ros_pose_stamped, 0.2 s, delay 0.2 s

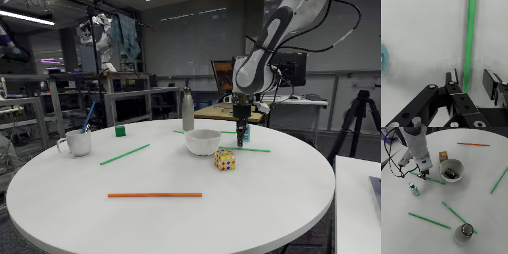R 494 -144 29, 0 1 -100, -35 94 1, 38. Camera 199 598 299, 58 -77 -24, -80 -60 -2
pose: {position: {x: 0.4943, y: -0.1435, z: 0.0292}, orientation: {x: -0.176, y: 0.984, z: 0.004, w: 0.003}}
gripper: {position: 0.0377}

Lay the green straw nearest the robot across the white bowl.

pose: {position: {x: 0.4981, y: -0.1439, z: 0.0167}, orientation: {x: -0.179, y: 0.984, z: 0.001, w: 0.002}}
gripper: {position: 0.0376}
